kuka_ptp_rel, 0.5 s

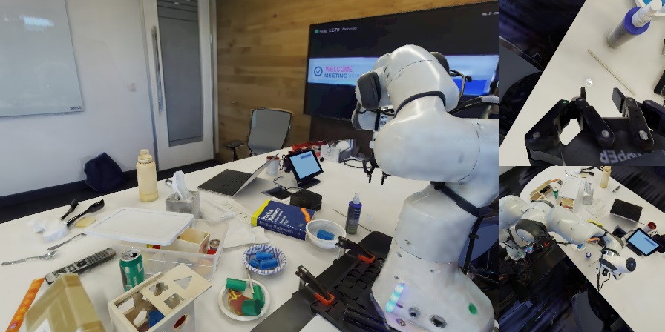R joints -46 59 -24 -70 22 111 -11, 609 323 196, -22 -12 -97, -47 88 0, 46. Camera -556 -78 647, 65 68 -34, 73 -68 3

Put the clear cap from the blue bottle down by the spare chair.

PTP_REL {A1 -0.07, A2 -0.03, A3 0.10, A4 -0.05, A5 -0.07, A6 0.02, A7 0.05}
GRIP(45.6)
